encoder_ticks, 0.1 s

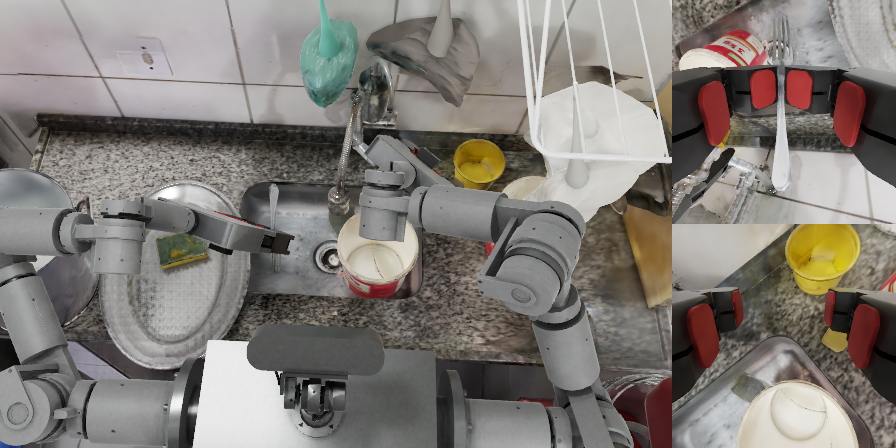R joints -121 -113 149 -82 -55 -73 -57, 597 -209 131, 52 -29 -80, -62 -77 -13, 106. L joints -15 61 -14 -120 -92 80 106, 410 135 133, 32 -37 -87, 42 88 -22, 2. Camera -129 -34 1334, 43 2 -90, 6 -100 0
674,757,3743,1117,1422,1217,1405,106,1882,2738,1884,686,1002,2961,3257,2

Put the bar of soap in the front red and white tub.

674,757,3743,1117,1422,1216,1405,106,1881,2742,1885,686,1002,2960,3254,0
